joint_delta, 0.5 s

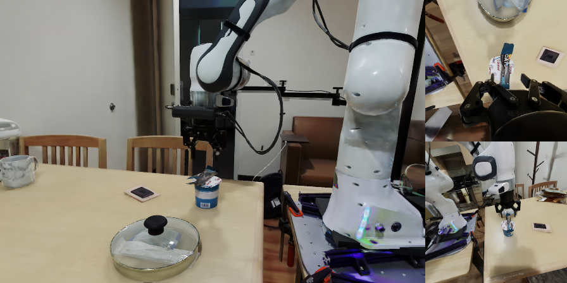R joints -24 0 2 -149 0 149 83, 405 -164 154, 0 0 -100, 97 -24 0, 75. Camera 257 614 399, 15 -96 -23, -99 -16 2

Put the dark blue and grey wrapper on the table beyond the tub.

R505544503499496546516501
